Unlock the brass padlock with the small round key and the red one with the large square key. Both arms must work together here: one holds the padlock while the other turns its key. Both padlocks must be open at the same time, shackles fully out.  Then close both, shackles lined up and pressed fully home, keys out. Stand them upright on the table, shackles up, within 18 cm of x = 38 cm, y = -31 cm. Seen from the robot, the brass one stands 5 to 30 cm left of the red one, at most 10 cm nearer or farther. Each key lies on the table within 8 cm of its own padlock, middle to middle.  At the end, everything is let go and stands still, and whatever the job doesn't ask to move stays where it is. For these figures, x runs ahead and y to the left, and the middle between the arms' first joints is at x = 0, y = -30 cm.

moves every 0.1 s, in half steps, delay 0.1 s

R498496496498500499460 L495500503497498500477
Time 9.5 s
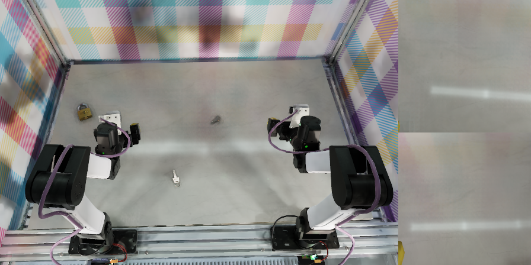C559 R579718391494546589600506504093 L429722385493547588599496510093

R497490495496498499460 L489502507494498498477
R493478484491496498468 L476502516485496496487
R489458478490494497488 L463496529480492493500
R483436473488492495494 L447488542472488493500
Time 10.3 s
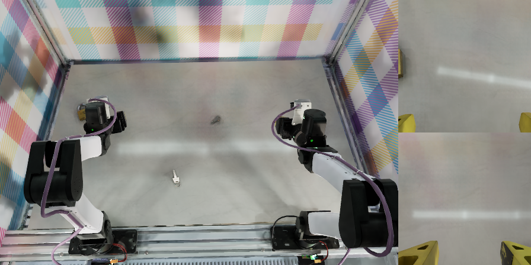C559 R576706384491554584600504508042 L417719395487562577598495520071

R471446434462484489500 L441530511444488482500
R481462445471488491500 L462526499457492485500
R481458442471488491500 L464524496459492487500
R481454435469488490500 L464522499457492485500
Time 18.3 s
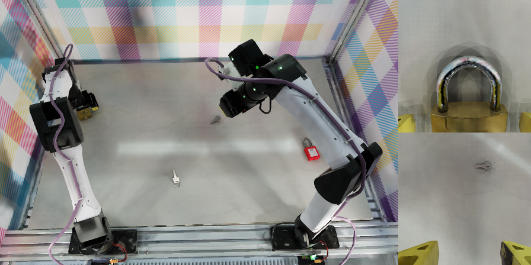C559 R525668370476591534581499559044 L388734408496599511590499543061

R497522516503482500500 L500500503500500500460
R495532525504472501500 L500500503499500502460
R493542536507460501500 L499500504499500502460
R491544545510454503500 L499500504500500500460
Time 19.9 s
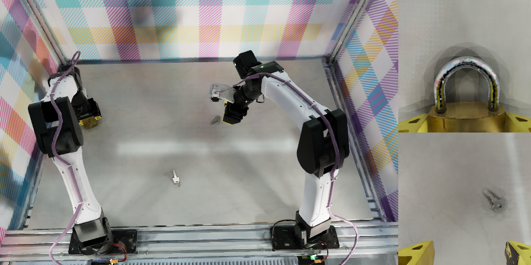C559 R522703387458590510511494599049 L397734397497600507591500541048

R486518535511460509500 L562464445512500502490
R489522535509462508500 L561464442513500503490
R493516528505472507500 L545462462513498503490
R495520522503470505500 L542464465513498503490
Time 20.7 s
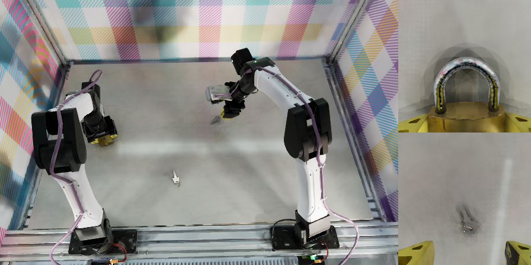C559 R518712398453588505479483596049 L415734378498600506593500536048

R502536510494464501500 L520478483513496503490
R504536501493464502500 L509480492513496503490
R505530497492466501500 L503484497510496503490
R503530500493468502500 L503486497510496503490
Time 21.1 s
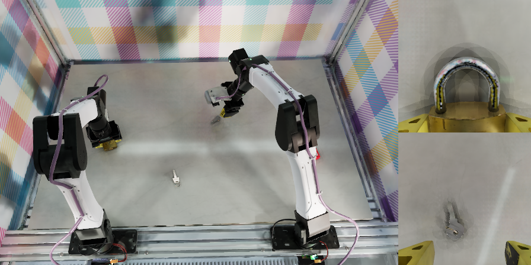C559 R517719403453588499462480590049 L418734375498600507593500536048

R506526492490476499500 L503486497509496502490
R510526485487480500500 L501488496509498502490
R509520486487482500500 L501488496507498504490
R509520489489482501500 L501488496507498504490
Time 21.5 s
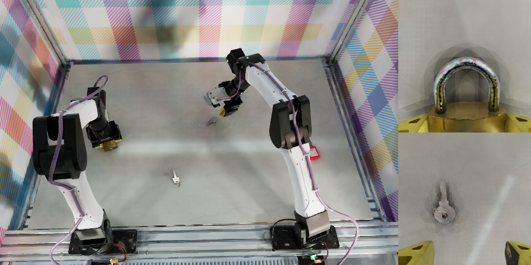C559 R516722406454589496451478584049 L418734375497600508593499537048

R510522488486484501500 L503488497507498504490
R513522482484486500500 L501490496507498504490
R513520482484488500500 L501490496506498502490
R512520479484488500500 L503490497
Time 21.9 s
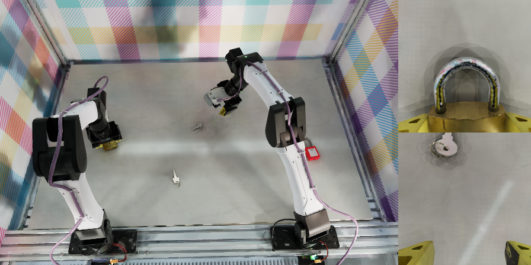C559 R516725408454589494445477580049 L418734375497599510593499537048

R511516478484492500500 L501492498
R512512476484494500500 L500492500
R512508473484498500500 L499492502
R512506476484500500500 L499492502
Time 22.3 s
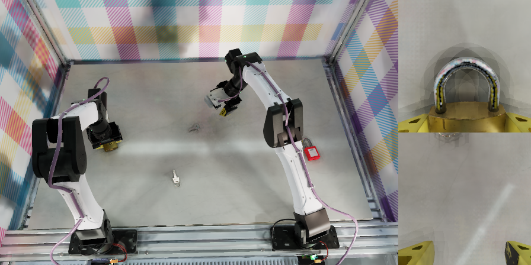C559 R516726408455589492441477577049 L419734374496599511593499537047

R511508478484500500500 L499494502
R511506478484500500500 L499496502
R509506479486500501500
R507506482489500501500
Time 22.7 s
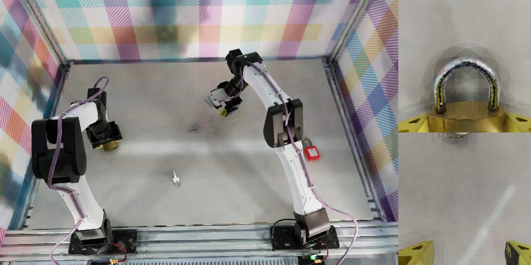C559 R517726407455588490441479578049 L419733374496599511593499537047

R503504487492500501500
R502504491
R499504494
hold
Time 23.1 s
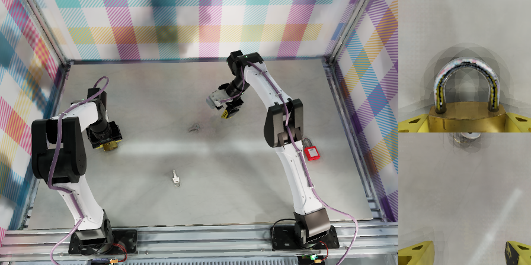C559 R518727405454588485441482579049 L419733374496599511593499537047

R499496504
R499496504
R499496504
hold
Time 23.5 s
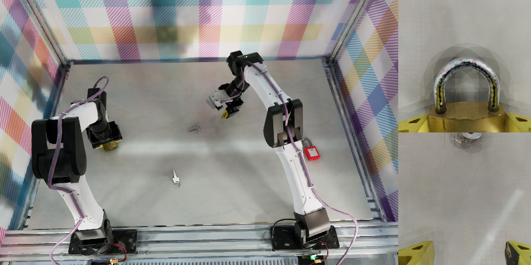C559 R518727405454588485441482579049 L419733374496599511593499537047

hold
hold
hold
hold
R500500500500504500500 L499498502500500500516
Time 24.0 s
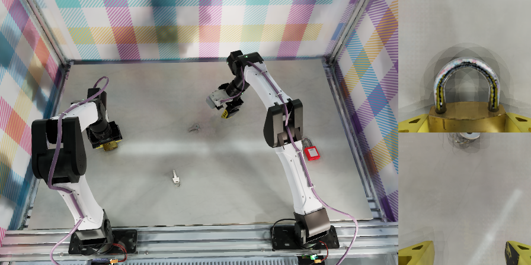C559 R518727405454588486441482579049 L419733374496599511593499537047

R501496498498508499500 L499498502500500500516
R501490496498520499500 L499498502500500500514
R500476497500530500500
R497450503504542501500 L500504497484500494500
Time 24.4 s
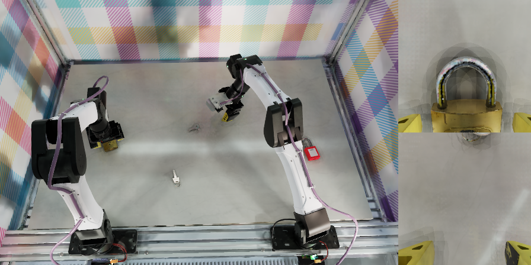C559 R519731402456588481444489582049 L418733375496599512593499537062

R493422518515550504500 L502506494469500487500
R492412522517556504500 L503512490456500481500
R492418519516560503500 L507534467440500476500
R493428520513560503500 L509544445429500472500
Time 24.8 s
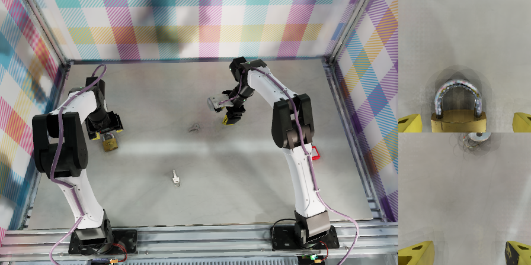C559 R520727399454588488463493593049 L418729381498600508592499538062

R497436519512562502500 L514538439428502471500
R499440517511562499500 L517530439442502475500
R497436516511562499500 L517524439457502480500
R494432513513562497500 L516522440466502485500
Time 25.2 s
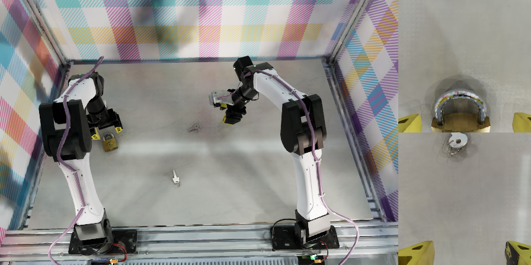C559 R522722397453588497490498599049 L417731380505599486592501539062

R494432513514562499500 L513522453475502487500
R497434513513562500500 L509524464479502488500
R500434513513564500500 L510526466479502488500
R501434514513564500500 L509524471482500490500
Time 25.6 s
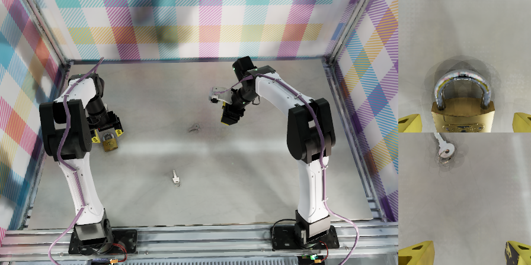C559 R522717395456590507517500599049 L418731377508598480593501538062

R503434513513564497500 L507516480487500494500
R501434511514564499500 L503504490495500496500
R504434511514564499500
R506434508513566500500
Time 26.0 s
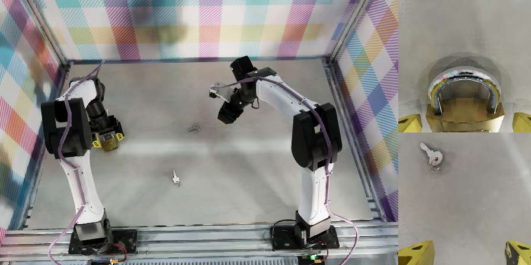C559 R522712393462591515543502590049 L419734374511596474593500538062

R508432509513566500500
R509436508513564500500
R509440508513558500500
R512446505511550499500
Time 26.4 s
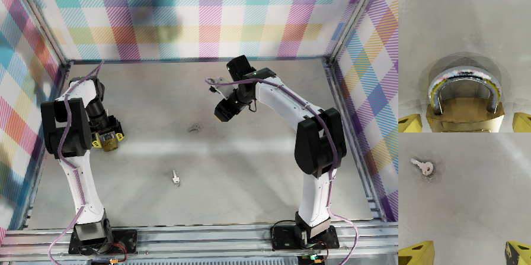C559 R522707392469592523565503576049 L419734374511596474593499538062

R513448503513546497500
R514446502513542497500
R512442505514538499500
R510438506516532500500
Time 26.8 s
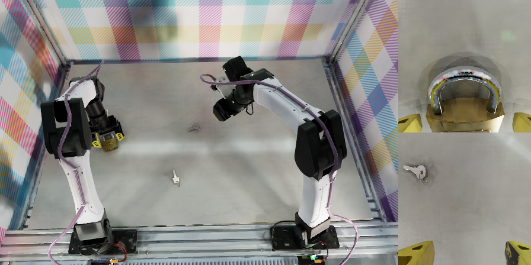C559 R523707390475594525578504562049 L419734374511596474593499538062

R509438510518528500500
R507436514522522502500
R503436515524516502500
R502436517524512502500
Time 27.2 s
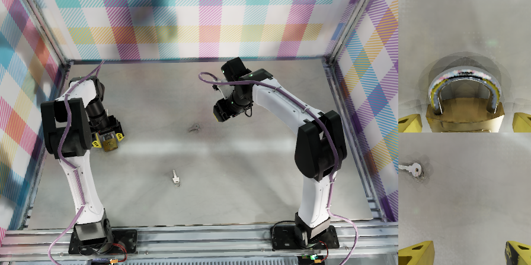C559 R524706389479594525584504554049 L419734374511596474593499538062

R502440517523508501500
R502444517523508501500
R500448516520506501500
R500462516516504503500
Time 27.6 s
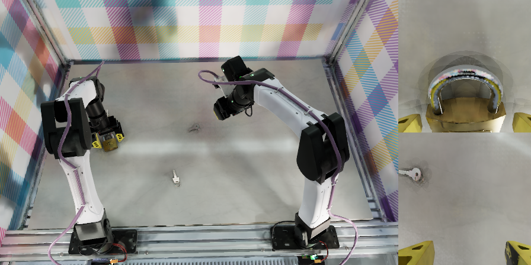C559 R524702389480593530586502552049 L419734373511596473593499538062

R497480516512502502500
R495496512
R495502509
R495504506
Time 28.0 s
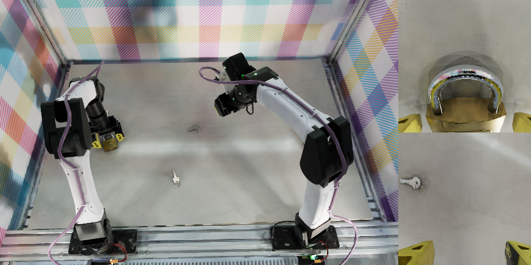C559 R525698390481592535586499550049 L419734373512596473593499538062

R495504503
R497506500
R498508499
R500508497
